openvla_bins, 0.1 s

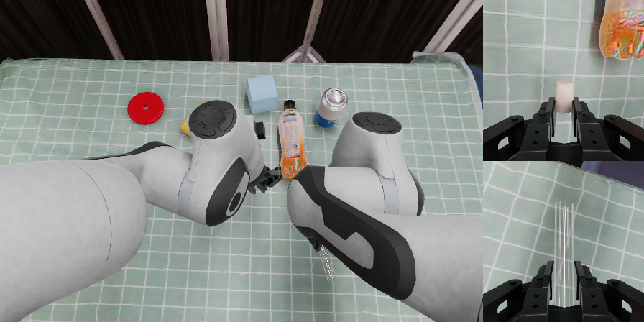R 174 171 737, -7 70 71, -96 15 -24, 19. L 36 58 781, 23 36 90, 97 -12 -20, 15. Camera 843, 1 -36 -93

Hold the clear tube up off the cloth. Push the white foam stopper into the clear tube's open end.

126 123 127 127 130 143 0 128 136 123 128 136 136 1
